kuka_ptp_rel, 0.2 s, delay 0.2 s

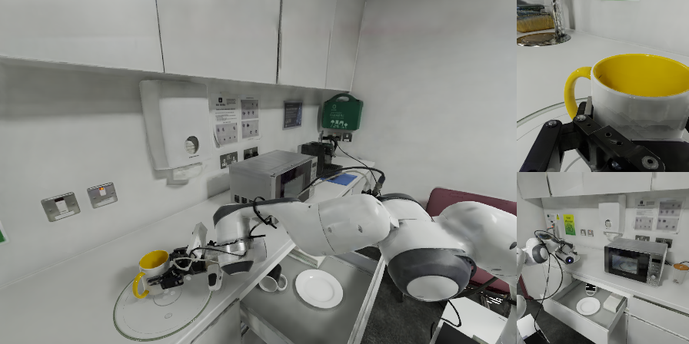R joints 46 61 -15 -59 140 149 47, 734 601 66, 54 83 -17, 84 -55 -1, 81. Camera 144 662 548, 74 -59 -32, -62 -78 0

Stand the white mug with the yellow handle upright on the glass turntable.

PTP_REL {A1 -0.01, A2 -0.02, A3 0.01, A4 -0.10, A5 0.07, A6 -0.07, A7 -0.10}
GRIP(46.1)
